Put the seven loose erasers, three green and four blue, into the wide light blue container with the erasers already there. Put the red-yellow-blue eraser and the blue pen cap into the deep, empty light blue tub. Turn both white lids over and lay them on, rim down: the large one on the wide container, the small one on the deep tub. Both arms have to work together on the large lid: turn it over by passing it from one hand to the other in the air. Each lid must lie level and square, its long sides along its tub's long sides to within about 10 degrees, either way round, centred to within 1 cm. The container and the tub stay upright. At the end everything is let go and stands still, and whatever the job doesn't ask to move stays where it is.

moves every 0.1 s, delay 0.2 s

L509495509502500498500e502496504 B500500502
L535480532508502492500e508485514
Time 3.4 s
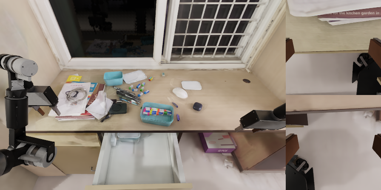C544 R620641342499597524600502496074e645641293 L384635363500600503600500497075e381629315 E500543

L568457553514503484500e515471525
L597433560517504477500e521458532
L616413551516506472500e524450533
L621401531511507470500e524446530
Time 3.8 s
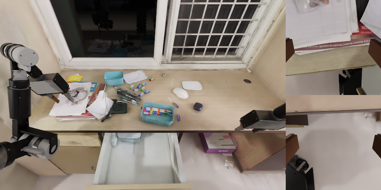C544 R620641342499597524600502496074e645641293 L407622380519596519598482493075e385620322 E500543

L610402510506507472500e522448525
L586418496502506478500e517457517
L551450493500504487500e511474509
L518481497500502495500e504490503
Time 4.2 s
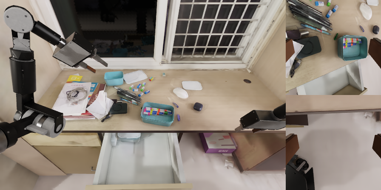C544 R620641342499597524600502496074e645641293 L455581391559576527581445481075e394600334 E500543

L503497499
hold
hold
hold
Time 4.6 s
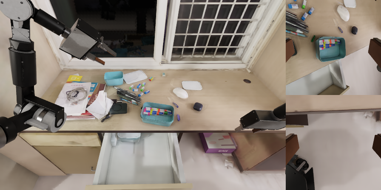C544 R620641342499597524600502496074e644640294 L464573390565571526576438478075e397594336 E500543

R491499507501498501500e496499505
R467494524503493502500e484495518
R438487543506488503500e470488534
R413480553509483503500e460481543
R398474553511481502500e454474547
R395470546511481500500e453468545
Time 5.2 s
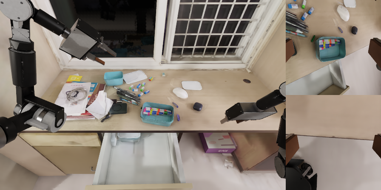C544 R600637356492595530599505510074e636636303 L464573390565571526576438478075e397594336 E500543

R403471534510483499500e456466540
R423477522508487499500e465471529
R453486512505492498500e479481517
R483495504502497499500e492493506
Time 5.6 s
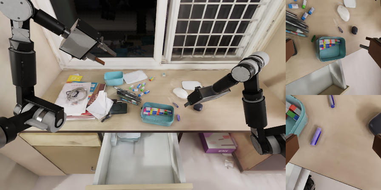C544 R558625374482589541593502536074e618625320 L464573390565571526576438479075e397595336 E500543

R497499500
hold
hold
hold
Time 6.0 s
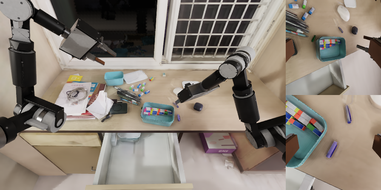C544 R551623376481588543592500540074e613621324 L464573390565571526576438478075e396595336 E500543

B505500503
B510501506
B515501509
B519502510
B520502511
B520502511
B520503512
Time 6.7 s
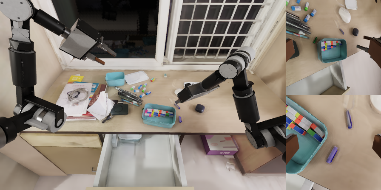C544 R554629373481588543592500540074e616627321 L467579387565571526576438478075e400601333 E500543

B520503512
B520503512
B520503512
B520503512
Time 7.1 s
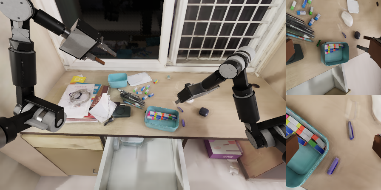C544 R549625371481588543591500541074e612623320 L462575385565571526576438479075e395597330 E500543

B520503512
B520503512
B520503512
B520503512
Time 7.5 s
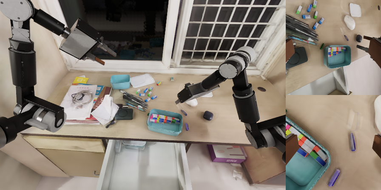C544 R551626372481588543592500540074e613624321 L464576386565571526576438479075e397598332 E500543

B520503512
B520502512
B520502512
B520502512
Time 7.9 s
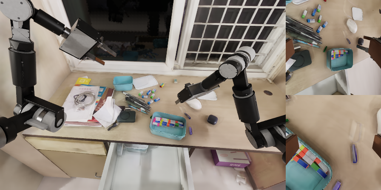C544 R551626371481588543591500541074e614624319 L464575384565571526576438479075e398597330 E500543

B520503512
B520503512
B520503512
B521503512
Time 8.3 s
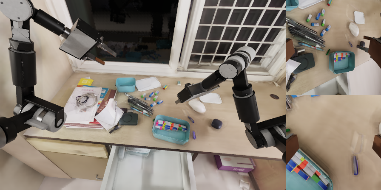C543 R550623372481588543591500541074e613621320 L463573385565571526576438479075e397595330 E500543

B521503512
B521503512
B520503512
B520503512
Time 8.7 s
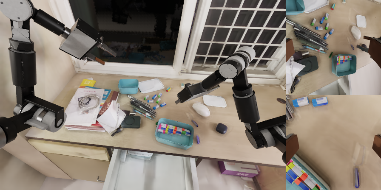C543 R552624372481588543592500540074e615622320 L465574386565571526576438479075e398596332 E500543

B520503512
B520503512
B520503512
B520502512
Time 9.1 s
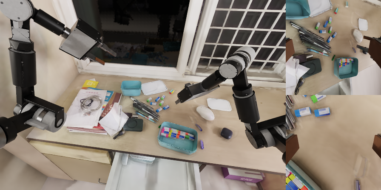C544 R551626369481588543591500541074e615624318 L464576382565571527576438480075e398598327 E500543

B520502512
B520502512
B520503512
B521503512
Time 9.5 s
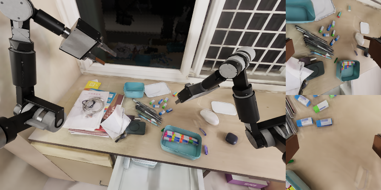C543 R551623368481588543592500540074e614620316 L465572382565571526576438478075e397594328 E500543

B521503512
B521503512
B520503512
B515502509
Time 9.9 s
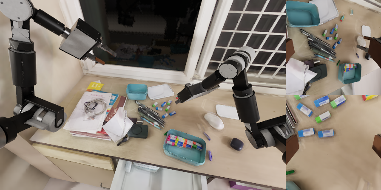C543 R554626369482588543592500538074e616624316 L467575385566571525575438477075e399597332 E500543

B510502506
B506501503
hold
hold
